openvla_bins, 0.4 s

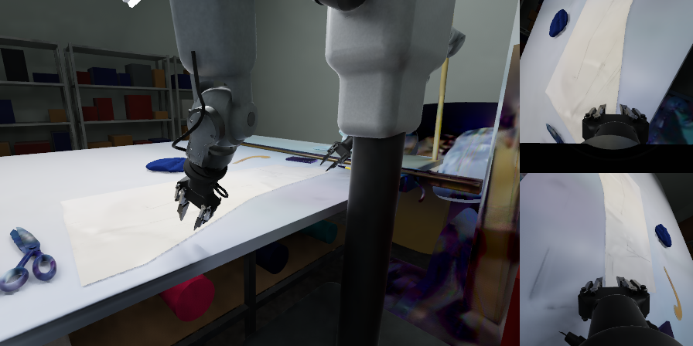R 285 -28 1183, -69 69 22, -59 -71 39, 37. L -158 110 601, -36 68 64, 82 56 -13, 38. Camera 297, 0 -97 -24

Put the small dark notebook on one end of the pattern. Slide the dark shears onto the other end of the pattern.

125 93 139 102 183 130 221 100 106 114 129 84 90 164
